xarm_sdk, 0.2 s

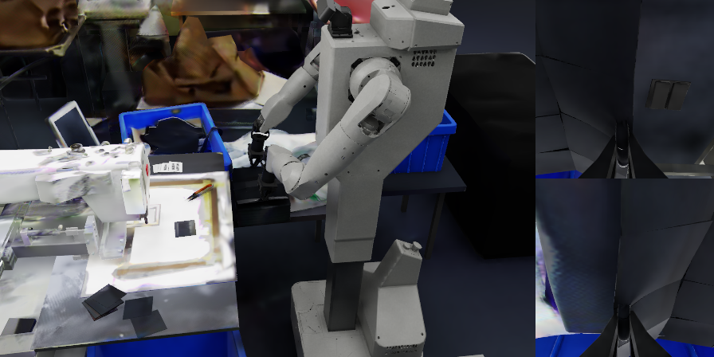R 333 -542 151, 18 3 -98, -10 99 1, 9. L 305 -288 147, 17 6 -98, -12 99 4, 9. Base. Head -8 55. Camera 481 1592 1540, -8 -82 -56, -99 10 0
right.set_servo_cartesian([332.5, -541.8, 150.8, 179.1, 10.6, -174.4])
right.set_gripper_position(83)
left.set_servo_cartesian([305.2, -288.0, 147.2, 177.8, 10.3, -173.5])
left.set_gripper_position(83)
base.move(0.0, 0.0, 0.0)
head.move(-8.0, 55.3)

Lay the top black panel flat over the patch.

right.set_servo_cartesian([327.7, -526.8, 188.2, 179.6, 10.3, -174.5])
right.set_gripper_position(0)
left.set_servo_cartesian([295.0, -283.4, 183.4, 177.9, 10.1, -174.3])
left.set_gripper_position(0)
base.move(-0.3, 0.2, 0.0)
